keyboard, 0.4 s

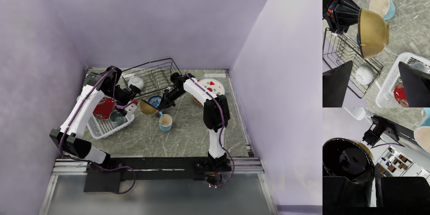R -6 768 448, -77 53 -35, 64 64 -43, 5. L -124 683 436, 67 75 0, -53 47 -71, 91. Camera 969, 1 86 51, 100 -1 0

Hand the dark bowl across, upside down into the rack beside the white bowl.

R> x5 L> d20 f22 w5 i1 l1
